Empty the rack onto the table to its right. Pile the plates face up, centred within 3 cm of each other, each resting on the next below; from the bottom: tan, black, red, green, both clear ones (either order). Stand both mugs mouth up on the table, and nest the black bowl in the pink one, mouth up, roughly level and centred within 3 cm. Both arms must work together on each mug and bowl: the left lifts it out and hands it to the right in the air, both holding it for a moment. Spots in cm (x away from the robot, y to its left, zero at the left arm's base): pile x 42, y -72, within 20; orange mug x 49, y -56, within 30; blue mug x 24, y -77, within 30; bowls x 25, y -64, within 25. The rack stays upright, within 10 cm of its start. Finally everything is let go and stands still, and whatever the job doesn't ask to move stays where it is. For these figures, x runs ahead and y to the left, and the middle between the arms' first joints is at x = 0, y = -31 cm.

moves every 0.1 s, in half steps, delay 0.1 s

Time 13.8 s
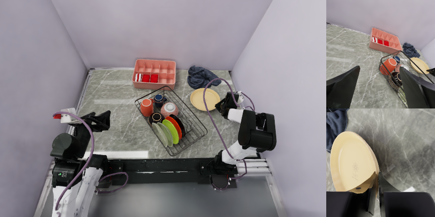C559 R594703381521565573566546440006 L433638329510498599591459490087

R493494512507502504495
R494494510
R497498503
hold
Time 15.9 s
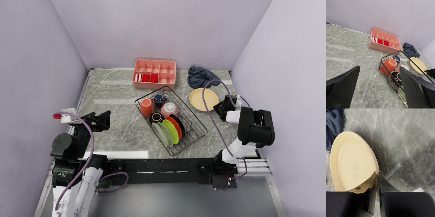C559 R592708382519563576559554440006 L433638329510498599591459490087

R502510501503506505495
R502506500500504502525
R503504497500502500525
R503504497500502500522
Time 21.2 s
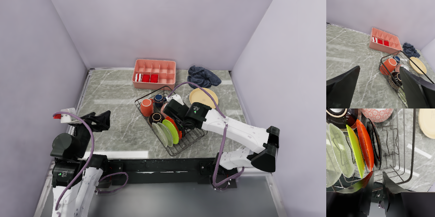C559 R526668330496585553588478543020 L433638329510498599591459490087

R512502505502498493500
R512498505502498493500
R514498505502498493500
R515498502502498491500
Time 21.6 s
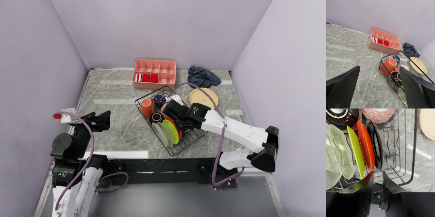C559 R525669331495585553588478543020 L433638329510498599591459490087

R515498502502498491500
R515498502502500491500
R515498502500500494500
R513498501
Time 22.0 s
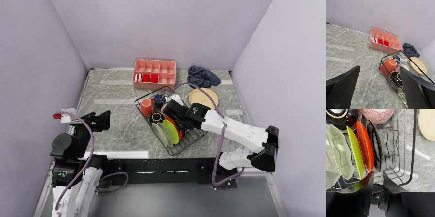C559 R526669331496584554587476544020 L433638329510498599591459490087

R510498500
R506498499
hold
hold
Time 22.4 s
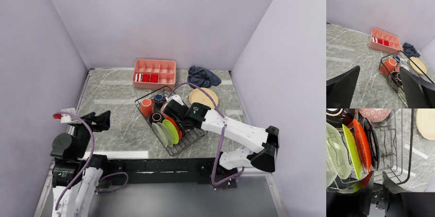C559 R527669331498584553586474544020 L433638329510498599591459490087

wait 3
R499512504502500500500
R500524508
R501536514
R499542519
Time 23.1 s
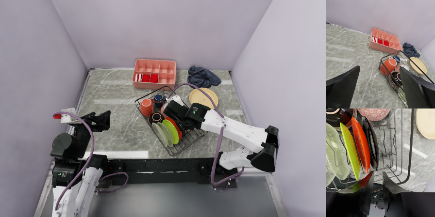C559 R528671331500585553586473544020 L433638329510498599591459490087

R496540524
R492536525505498505500
R492534525503498505500
R492532525
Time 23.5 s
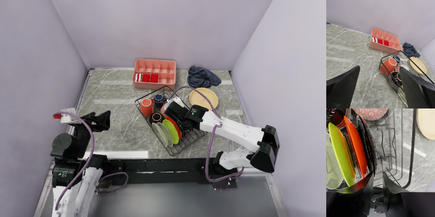C559 R530677334501584554586472543020 L433638329510498599591459490087

R492522518
R493516512
R493512506506500492491
R492510502512506483491
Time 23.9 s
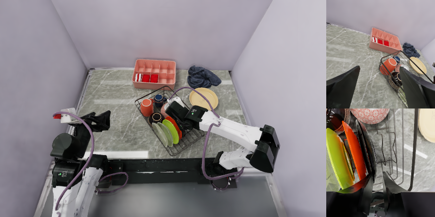C559 R529679336499584554586473543018 L433638329510498599591459490087

R492510502517510475489
R499504502521514470495
R495490505518512483489
R496486507515510492492
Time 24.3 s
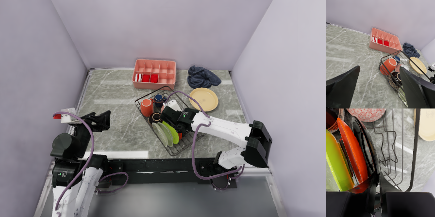C559 R528682335512580559582459539007 L433638329510498599591459490087

R500488506510508498494
R500488508508506498494
R500488508508506498494
R502468508508504498494
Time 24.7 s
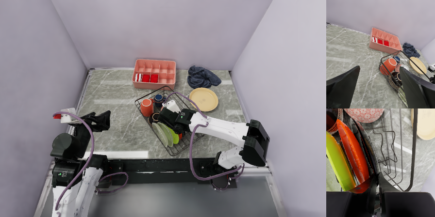C559 R528681335513580559583459537006 L433638329510498599591459490087

R502446510508504498494
R512410516503502503494
R523386519498502509494
R539370523488500519494
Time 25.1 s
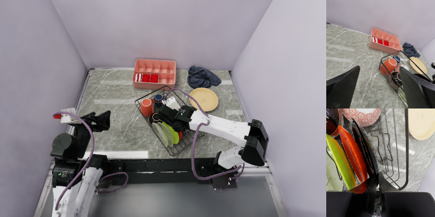C559 R528672337513579561585459534006 L433638329510498599591459490087

R555360521482498527494
R572362523481498532494
R571370519480498536494
R560406518483502541494
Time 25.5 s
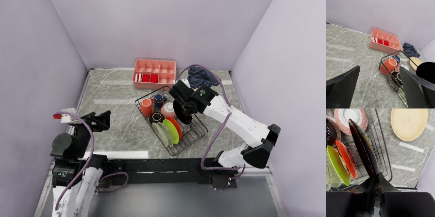C559 R538650346507582557592473527006 L433638329510498599591459490087

R548434519490504544494
R522466507492500535494
R517468510499502539494
R516460521507506546494
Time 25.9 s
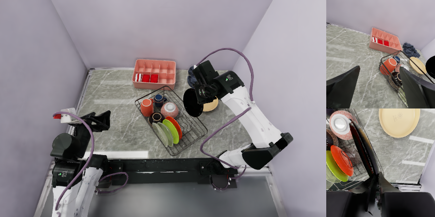C559 R549645350503585552597485518006 L433638329510498599591459490087

R525456533513514552494
R528454545520520555494
R516460548527518557494
R510472549527518557494
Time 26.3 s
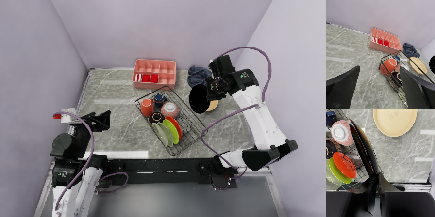C559 R559642354498584554600502501006 L433638329510498599591459490087

R506488550527522557494
R504496550527522557494
R501506553531524556494
R499508554534524555494
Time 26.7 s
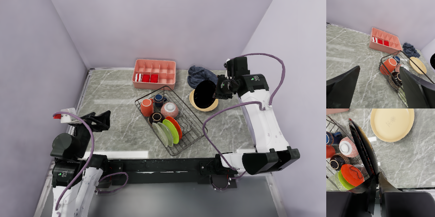C559 R567646358494581558596520482006 L433638329510498599591459490087

R497514554536526555494
R498516558538526554494
R499522562538526552494
R499528564535528551494
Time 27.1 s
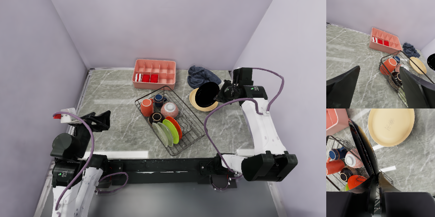C559 R572657362493577564585538464006 L433638329510498599591459490087

R490504558535516541494
R488504559532516539494
R490508560532516539494
R491512554530514536494
